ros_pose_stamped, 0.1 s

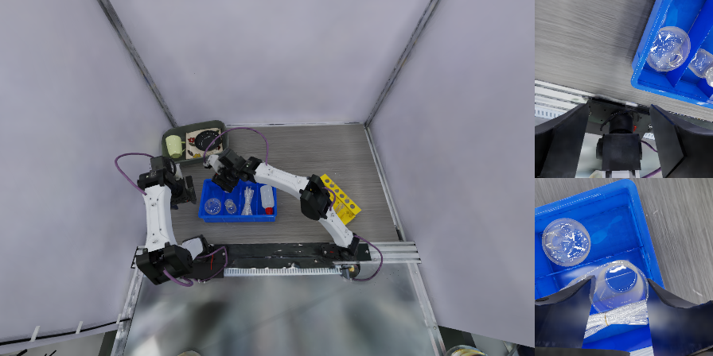R 286 211 142, 22 66 -71, 95 -31 0, 55. L 171 358 189, 26 8 -96, 29 -96 0, 67. Camera -165 6 966, 50 2 -87, -1 -100 -3
right_pose: {position: {x: 0.2860, y: 0.2107, z: 0.1425}, orientation: {x: -0.750, y: -0.543, z: -0.307, w: 0.219}}
right_gripper: {position: 0.0551}
left_pose: {position: {x: 0.1713, y: 0.3582, z: 0.1886}, orientation: {x: -0.980, y: -0.146, z: -0.134, w: 0.021}}
left_gripper: {position: 0.0667}

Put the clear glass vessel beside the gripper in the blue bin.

right_pose: {position: {x: 0.2894, y: 0.2123, z: 0.1064}, orientation: {x: -0.751, y: -0.538, z: -0.313, w: 0.221}}
right_gripper: {position: 0.0135}
left_gripper: {position: 0.0668}
